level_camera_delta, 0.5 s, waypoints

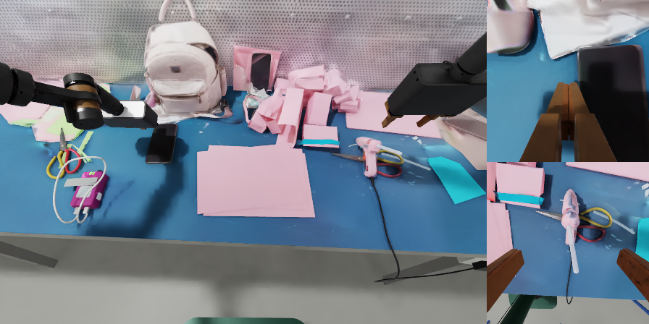R 360 379 370, 0 98 20, 100 0 1, 72. L -317 533 504, 1 90 44, 100 0 -2, 0. Base. Head 0 57. Camera 586, 0 82 57, 100 0 0

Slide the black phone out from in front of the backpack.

R500500500500500500500 L496508507499500500500 B500500500 E500499
